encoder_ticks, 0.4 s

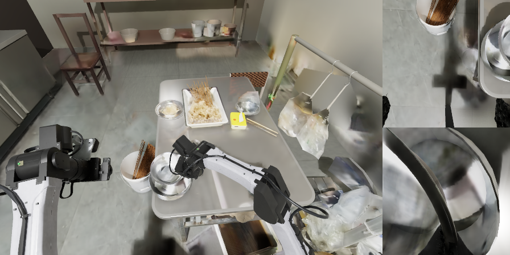R joints 45 129 115 -54 -5 66, 365 73 109, 21 32 -93, -32 -87 -37, 4. L joints 13 78 99 -85 6 10, 275 353 315, 46 -1 -89, 1 -100 2, 94. Camera -50 48 838, 69 -3 -72, -6 -100 -2
2559,3513,3357,1430,1996,2798,4,2190,2931,3178,1082,2122,2159,94

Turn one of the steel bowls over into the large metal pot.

2560,3560,3362,1399,1985,2791,0,2190,2931,3178,1082,2122,2159,94
